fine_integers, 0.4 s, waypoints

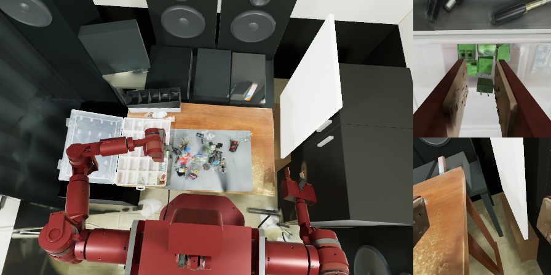R 336 -413 108, 93 0 -37, -12 -94 -32, 74. L 412 214 31, 0 0 -100, -100 -3 0, 17. Camera 69 -12 1311, 32 1 -95, 7 -100 1
33618,-41290,10816,-24098,4230,-16352,7400,41232,21422,3128,-22577,21843,-59,1655

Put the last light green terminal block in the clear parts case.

33618,-41291,10816,-24113,4225,-16325,7400,41160,21578,6641,-22559,21845,-54,1484
